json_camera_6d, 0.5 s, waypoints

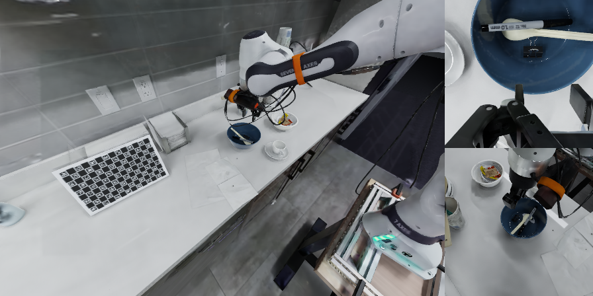R 130 -153 747, 10 56 82, -78 -46 41, 51. Camera 601, 1 -67 -74
{"arm": {"position": [0.130, -0.153, 0.747], "rotation": [-0.613, 0.683, -0.397, -0.784, -0.464, 0.413], "gripper": 0.051}}

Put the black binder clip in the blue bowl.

{"done": true}
